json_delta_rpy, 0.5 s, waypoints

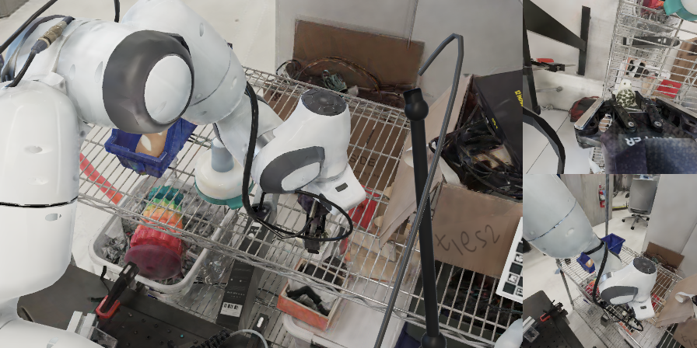R 572 -123 62, 2 0 -100, 97 26 2, 47. Camera -176 -396 1079, 61 32 -73, 45 -89 -1

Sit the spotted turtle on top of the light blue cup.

{"arm": {"position": {"x": 17.4, "y": 72.9, "z": 109.5}, "rotation": {"roll": 0.3, "pitch": 1.6, "yaw": 7.3}, "grip": 0.07}}
